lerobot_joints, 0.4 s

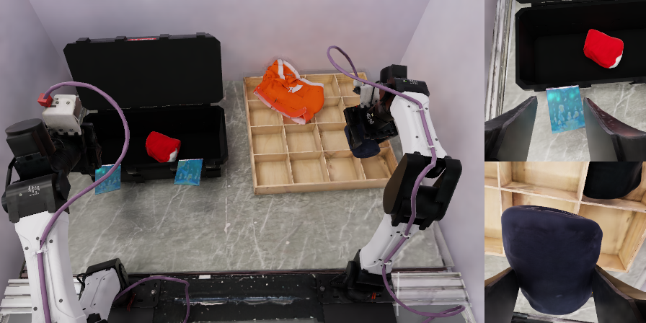R joints -10 104 95 -65 -8 -21, 368 -358 152, 29 8 -95, 23 -97 -2, 70. L joints 17 50 65 -46 15 9, 262 344 294, 87 0 -49, -1 -100 -1, 49. Camera -180 16 949, 52 -3 -85, -2 -100 2
{"right_j1.pos": -9.6, "right_j2.pos": 104.1, "right_j3.pos": 94.8, "right_j4.pos": -65.0, "right_j5.pos": -7.7, "right_j6.pos": -21.5, "right_grip.pos": 79, "left_j1.pos": 16.8, "left_j2.pos": 49.9, "left_j3.pos": 65.4, "left_j4.pos": -45.6, "left_j5.pos": 14.7, "left_j6.pos": 9.2, "left_grip.pos": 56}

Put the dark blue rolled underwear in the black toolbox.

{"right_j1.pos": 11.4, "right_j2.pos": 103.2, "right_j3.pos": 101.7, "right_j4.pos": -67.1, "right_j5.pos": 1.5, "right_j6.pos": 5.6, "right_grip.pos": 71, "left_j1.pos": 16.8, "left_j2.pos": 49.9, "left_j3.pos": 65.4, "left_j4.pos": -45.6, "left_j5.pos": 14.7, "left_j6.pos": 9.2, "left_grip.pos": 56}
